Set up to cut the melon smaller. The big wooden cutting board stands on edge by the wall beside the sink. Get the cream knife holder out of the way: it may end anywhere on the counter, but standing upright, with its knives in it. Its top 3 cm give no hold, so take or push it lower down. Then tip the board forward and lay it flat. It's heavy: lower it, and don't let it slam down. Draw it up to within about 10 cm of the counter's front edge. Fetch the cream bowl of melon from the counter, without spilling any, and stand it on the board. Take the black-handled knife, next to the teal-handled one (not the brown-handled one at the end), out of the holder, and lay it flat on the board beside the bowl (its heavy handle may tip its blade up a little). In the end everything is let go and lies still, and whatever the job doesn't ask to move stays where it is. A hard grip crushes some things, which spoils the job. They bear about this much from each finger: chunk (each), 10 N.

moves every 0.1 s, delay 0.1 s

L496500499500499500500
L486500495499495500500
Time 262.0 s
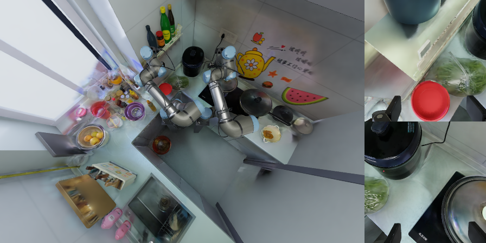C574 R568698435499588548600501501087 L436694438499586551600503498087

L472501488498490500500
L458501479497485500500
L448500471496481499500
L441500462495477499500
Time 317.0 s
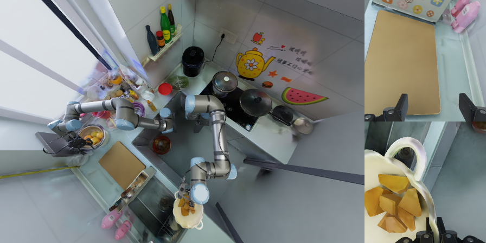C574 R504699180491594468528533590009 L288730244525575439442461429071

R395495527501518500492
R393495539501518500492
R381494556500521500492
R393495551500519500492
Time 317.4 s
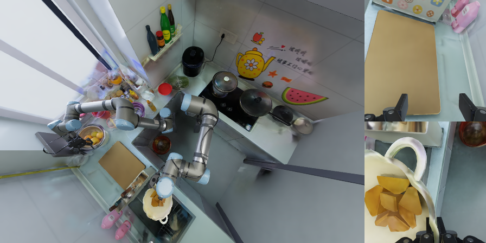C574 R459696191483595473550532580009 L288730244525575439442461429071

R403496559500518500492
R402497571500518500492
R413497564500516500492
R430499562501514500492
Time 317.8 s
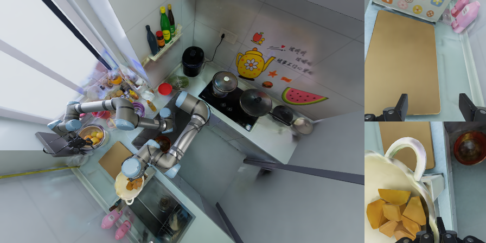C574 R419694215476594477569533565009 L289730244525575439442461429071

R437499562501513499492
R427499575500516500492
R457501548500509500492
R482502521500504500492
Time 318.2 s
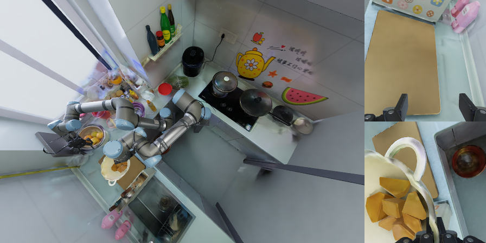C574 R396693237473595482579533552009 L289730244525575439442461429071

R495501505
hold
hold
R499502500
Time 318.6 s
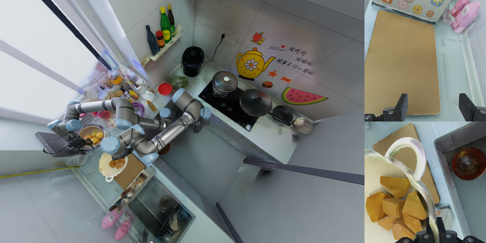C574 R393692240472595482580533551009 L289730244525575439442461429071

R499502500
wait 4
R490516491
R467557468
R441613442500498500492
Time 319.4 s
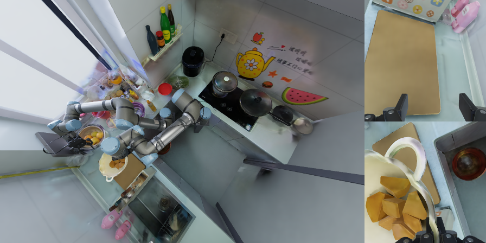C574 R390697238473595483580533551009 L289730244525575439442461429071

R456591455
R456614453500497500492
R457634454
R464621461
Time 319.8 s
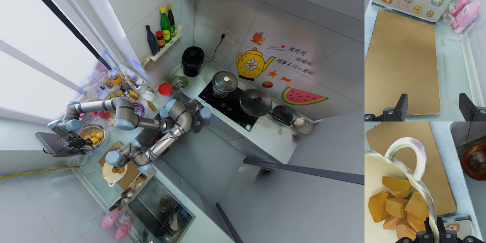C574 R373735220473594482579533552008 L289730244525575439442461429071

R478600474500498500492
R488567484
R491557487
R499515496
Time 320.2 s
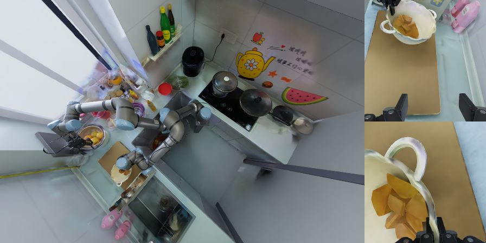C574 R364772210473594481578533554009 L289730244525575439442461429071

hold
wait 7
R500505500
R500510500
R500513501
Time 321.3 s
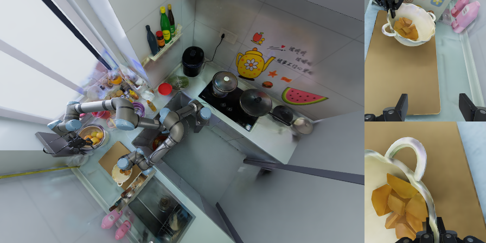C574 R364775209473594481577533554009 L289730244525575439442461429071

R500513501
R500510501
R500509501
R500506501
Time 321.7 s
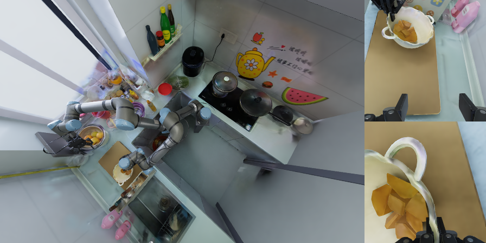C574 R364778209473594481577533554009 L289730244525575439442461429071

R501505501
R500503501
R500502501
R500500500500500500516
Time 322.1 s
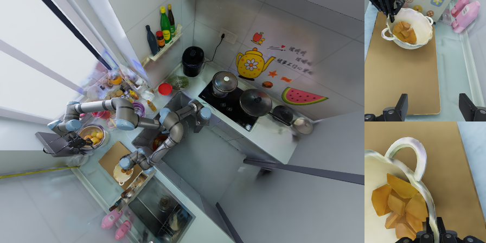C574 R364780209473594481577533554009 L289730244525575439442461429071

R500500500501500500516
R501498501501500500532
R502495501500500500523
R504491503500500499526
